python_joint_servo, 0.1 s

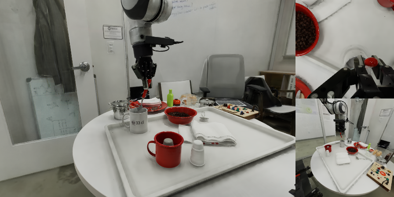R joints 14 41 4 -75 -4 107 -3, 670 198 219, -14 -6 -99, -37 93 -1, 16. Camera 134 490 327, 85 -46 -26, -48 -88 -2
arm.servo_j([0.243, 0.711, 0.068, -1.306, -0.063, 1.864, -0.047])
arm.gripper.move(0.016)

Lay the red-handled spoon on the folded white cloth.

arm.servo_j([0.239, 0.654, 0.073, -1.271, -0.054, 1.749, -0.053])
arm.gripper.move(0.000)
